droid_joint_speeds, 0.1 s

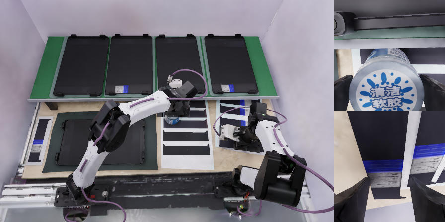R joints -16 67 34 -50 -1 -94, 172 -388 35, 11 -3 -99, 98 -19 11, 52. L joints -53 128 105 -47 -23 -47, 327 -63 47, 49 -2 -87, -4 -100 0, 85. Camera -180 19 963, 49 -6 -87, -6 -100 3

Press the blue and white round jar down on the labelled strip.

[0.04, 0.13, 0.33, -0.48, 0.04, 0.03, 0.48, 0.00, -0.03, -0.05, 0.05, 0.00, 0.00, 0.17]
